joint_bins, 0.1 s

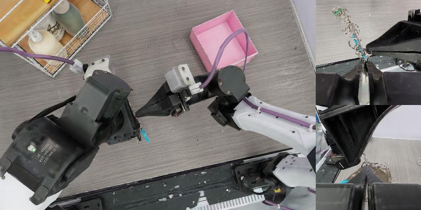R joints 33 94 40 69 -65 15, 229 29 235, -15 98 11, 99 15 -2, 2. L joints -47 86 91 -68 -1 -50, 207 51 248, 31 -31 -90, 0 -94 33, 6. Camera 141 5 764, 18 -4 -98, -22 -98 0

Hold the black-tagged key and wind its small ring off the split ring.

128 129 128 130 128 129 0 128 128 128 130 128 128 0
